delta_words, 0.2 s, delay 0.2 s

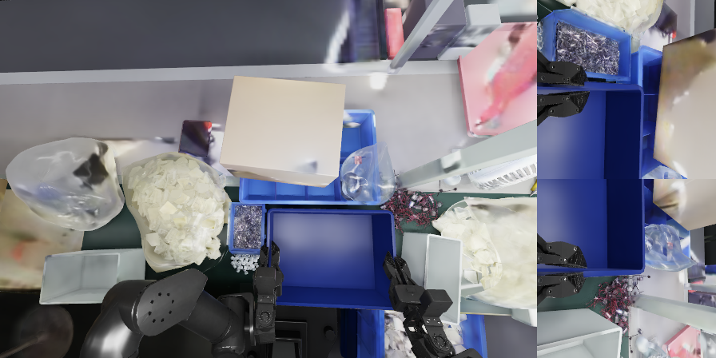R 335 785 -107, 2 69 73, 100 1 -3, 4. L -47 789 -76, 1 70 71, 100 1 -2, 4. Camera 920, -7 98 18, 100 7 0

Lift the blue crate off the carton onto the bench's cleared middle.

R down 1 near 2 tipaway 0 open 16 L down 2 near 2 tipnear 1 cw 1 open 16
